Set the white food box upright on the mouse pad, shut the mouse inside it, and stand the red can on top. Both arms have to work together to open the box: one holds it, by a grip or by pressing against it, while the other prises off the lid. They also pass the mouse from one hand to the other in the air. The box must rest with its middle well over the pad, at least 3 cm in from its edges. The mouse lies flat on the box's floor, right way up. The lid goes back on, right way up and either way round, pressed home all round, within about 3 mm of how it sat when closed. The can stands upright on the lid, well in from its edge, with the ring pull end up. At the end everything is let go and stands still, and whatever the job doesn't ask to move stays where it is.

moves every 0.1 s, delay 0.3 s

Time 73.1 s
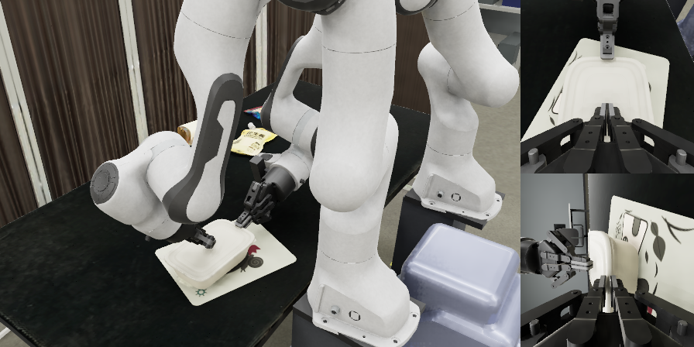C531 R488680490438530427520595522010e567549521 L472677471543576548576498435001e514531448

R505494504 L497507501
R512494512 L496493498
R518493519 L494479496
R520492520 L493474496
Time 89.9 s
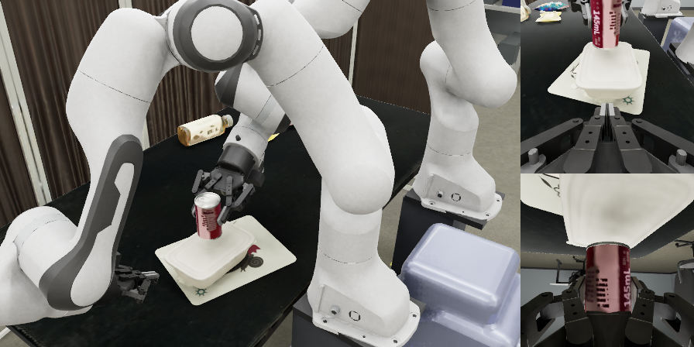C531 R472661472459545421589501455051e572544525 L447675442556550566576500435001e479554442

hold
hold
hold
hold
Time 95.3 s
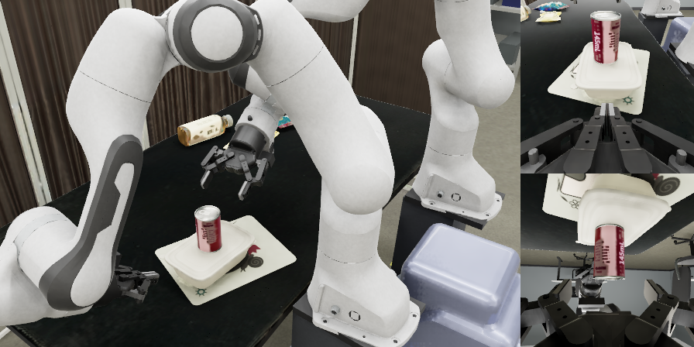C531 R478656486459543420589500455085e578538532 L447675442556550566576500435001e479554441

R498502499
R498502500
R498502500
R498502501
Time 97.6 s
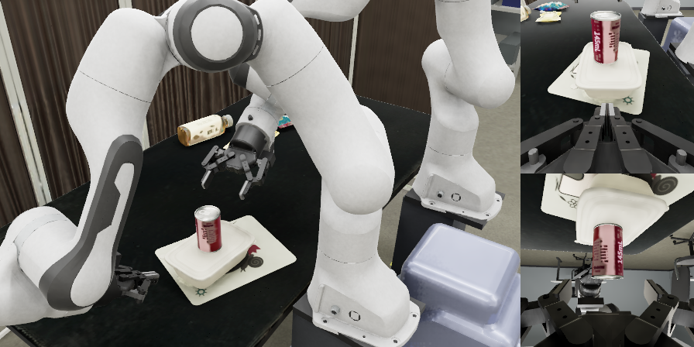C531 R478655485460544420589500455085e579538532 L447675442556550566576500435001e479554441

L500500500500500500540
L500500500500500500540
L500500500500500500540
L500500500500500500536
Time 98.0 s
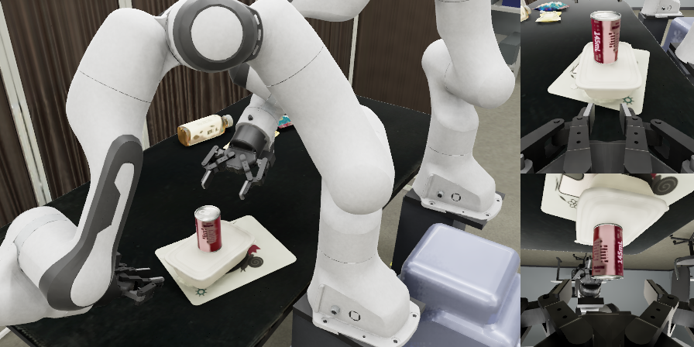C531 R478655485460544420589500455085e579538532 L447675442556550566576500435035e479554441

L500500500500500500527
L500500500500500500519
L500500500500500500510
hold
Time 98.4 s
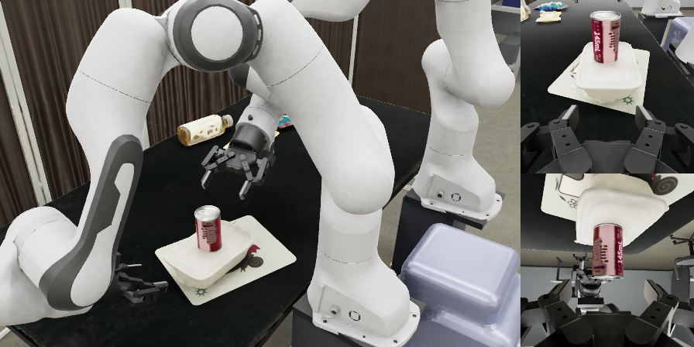C531 R478655485460544420589500455085e579538532 L447675442556550566576500435071e479554441

hold
hold
hold
hold
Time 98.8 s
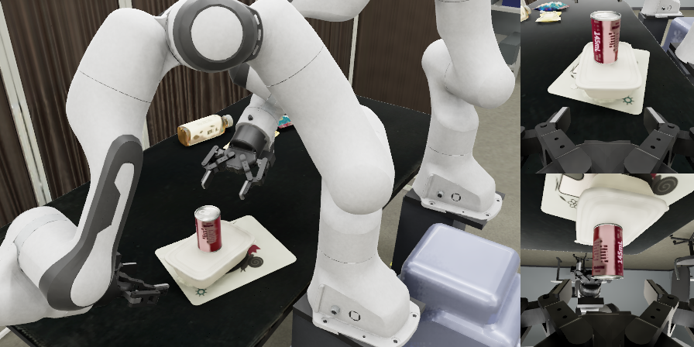C531 R478655485460544420589500455085e579538532 L447675442556550566576500435085e479554441

hold
hold
hold
hold
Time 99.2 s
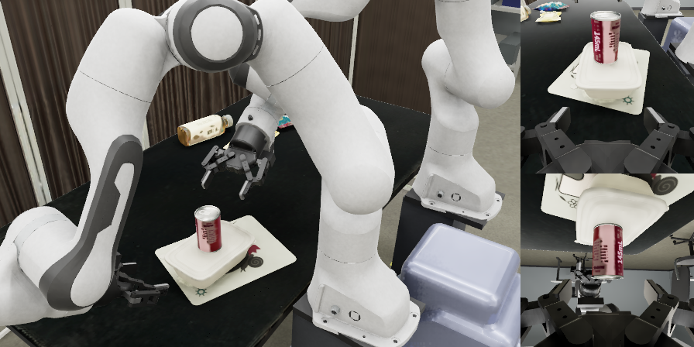C531 R478655485460544420589500455085e579538532 L447675442556550566576500435085e479554441

hold
hold
hold
hold
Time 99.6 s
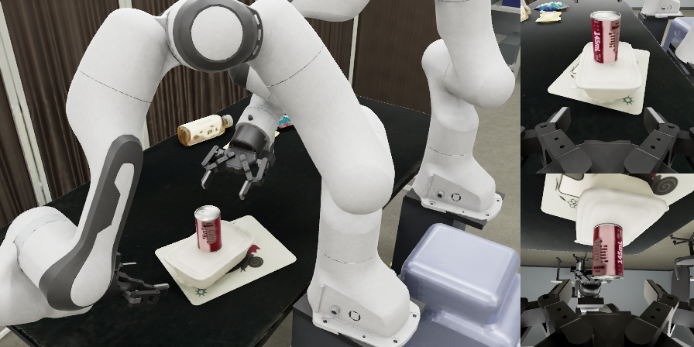C531 R478655485460544420589500455085e579538532 L447675442556550566576500435085e479554441

hold
hold
hold
hold
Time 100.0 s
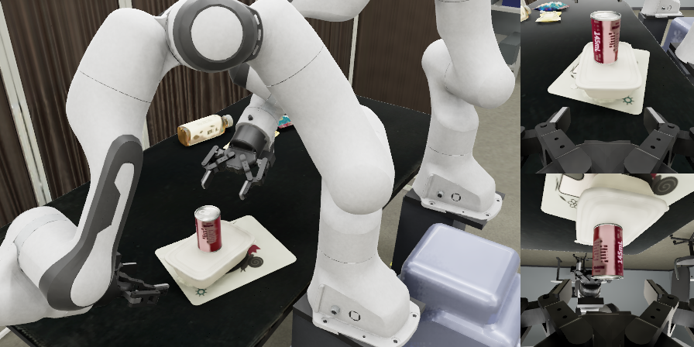C531 R478655485460544420589500455085e579538532 L447675442556550566576500435085e479554441

done
